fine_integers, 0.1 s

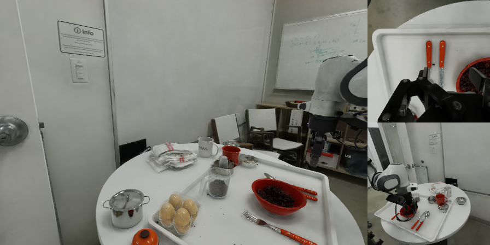R 439 -125 153, 1 -1 -100, -7 100 -1, 71. Camera 422 612 424, 62 -74 -24, -76 -64 3
43884,-12465,15268,-1035,31301,-187,7070

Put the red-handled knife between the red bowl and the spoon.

42611,-11956,17542,-1180,31427,-22,8535
